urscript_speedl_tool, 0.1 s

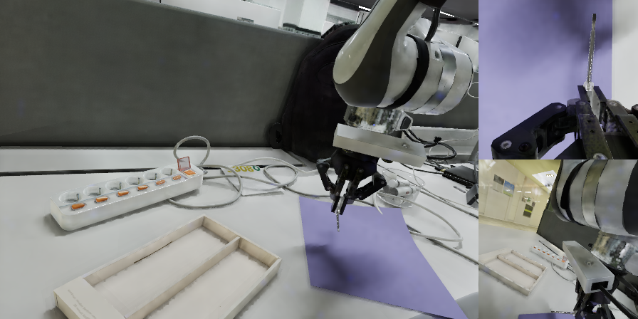R 249 276 547, 0 100 3, -97 -1 25, 11. Camera 360, 7 36 93, 98 -18 0

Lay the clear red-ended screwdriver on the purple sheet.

speedl(in_tool([-0.047, -0.040, 0.082, -0.01, -0.01, 0.05]), a=5)
rq_move(255)
